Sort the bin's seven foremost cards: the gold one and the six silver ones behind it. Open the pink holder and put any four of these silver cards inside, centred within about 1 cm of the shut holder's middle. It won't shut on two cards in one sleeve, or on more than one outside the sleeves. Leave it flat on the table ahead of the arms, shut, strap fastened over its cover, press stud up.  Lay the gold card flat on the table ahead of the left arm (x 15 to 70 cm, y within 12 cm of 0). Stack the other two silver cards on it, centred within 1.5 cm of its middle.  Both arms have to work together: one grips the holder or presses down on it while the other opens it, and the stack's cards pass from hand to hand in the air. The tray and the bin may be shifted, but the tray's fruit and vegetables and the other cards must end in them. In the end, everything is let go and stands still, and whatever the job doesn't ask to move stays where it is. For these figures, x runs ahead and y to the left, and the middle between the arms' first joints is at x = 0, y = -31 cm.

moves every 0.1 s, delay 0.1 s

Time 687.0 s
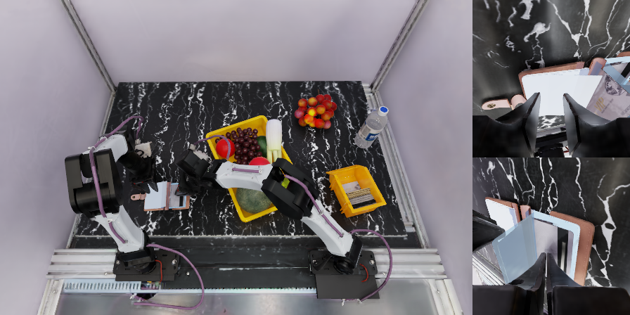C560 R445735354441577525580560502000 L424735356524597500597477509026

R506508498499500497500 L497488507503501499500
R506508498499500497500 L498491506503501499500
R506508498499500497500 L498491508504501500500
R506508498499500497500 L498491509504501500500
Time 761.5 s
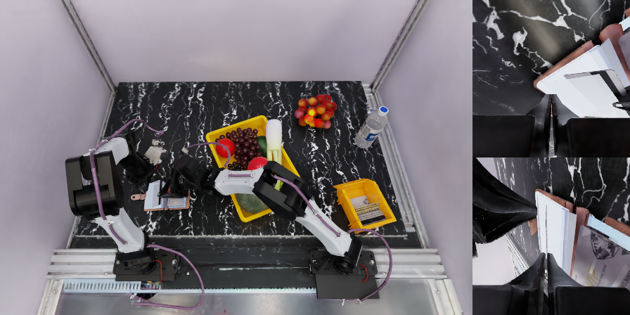C560 R432732351419555518557582504007 L418738356520598501582484445000

R492492501501500505500 L501501499
R490486501502500506500
R491484502502500507500
R491484502502500506500
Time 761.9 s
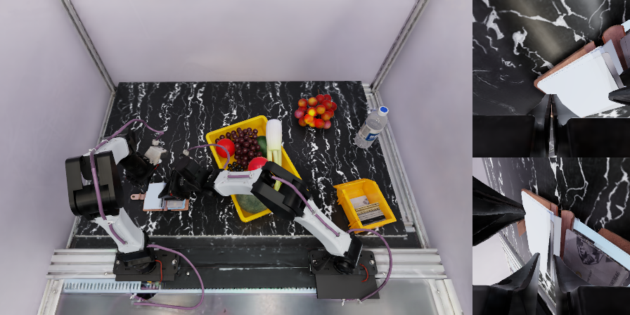C560 R432735350420557518559581503014 L418738356520598501582484445000

R493486502502500506516
R495486503501500505516
R497488504501500504512
R500493504
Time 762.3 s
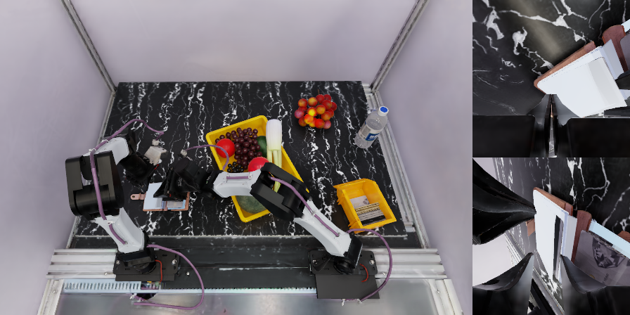C560 R430733349418554518555583505029 L418738356520598501582484445000

R501493504
R501494504
R500494502
R500494502500500501516
R500494502500500501516
R501496501500500500512
